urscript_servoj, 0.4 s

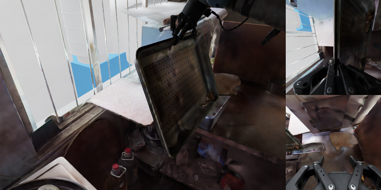R joints -73 -55 -112 -78 83 16, 379 -376 366, 45 -1 -89, -2 -100 0, 88. L joints -91 -93 -73 -79 102 84, 599 226 459, 41 18 -89, -90 -8 -43, 13. Camera 165 899 684, 57 -63 -53, -74 -67 0
servoj([-1.2807, -0.9662, -1.9594, -1.3565, 1.4553, 0.2785]) # right
rq_move(0) # right
servoj([-1.5865, -1.6164, -1.2811, -1.3737, 1.7806, 1.4747]) # left
rq_move(217) # left

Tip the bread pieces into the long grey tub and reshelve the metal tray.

servoj([-1.5807, -1.5948, -1.3282, -1.3197, 1.7649, 1.4737]) # left
rq_move(255) # left
